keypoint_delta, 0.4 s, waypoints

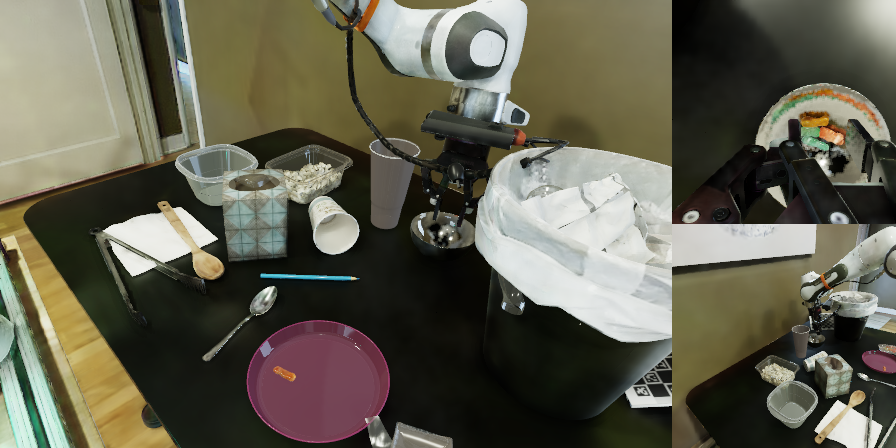R 218 390 628, -10 97 -22, -89 1 45, 38. Camera 492, 2 55 83, 100 -4 0

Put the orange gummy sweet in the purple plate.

R501507515491499501499498497
